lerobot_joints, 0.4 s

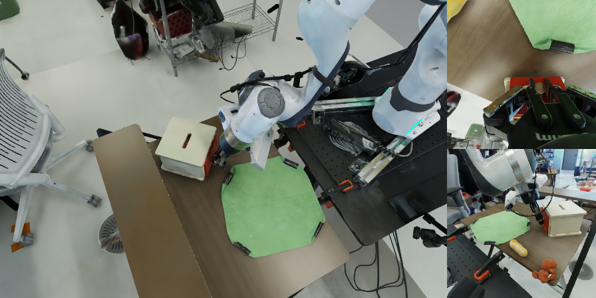R joints -9 35 -3 -120 -62 170 89, 615 -96 50, 29 -23 -93, 64 77 1, 24. Camera 762 309 842, -19 -47 -86, -92 39 0
{"j1.pos": -9.3, "j2.pos": 34.7, "j3.pos": -2.8, "j4.pos": -119.6, "j5.pos": -62.4, "j6.pos": 170.0, "j7.pos": 89.0, "grip.pos": 28}

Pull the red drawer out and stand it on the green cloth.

{"j1.pos": -2.2, "j2.pos": 27.0, "j3.pos": -6.9, "j4.pos": -129.9, "j5.pos": -69.3, "j6.pos": 170.5, "j7.pos": 99.8, "grip.pos": 0}
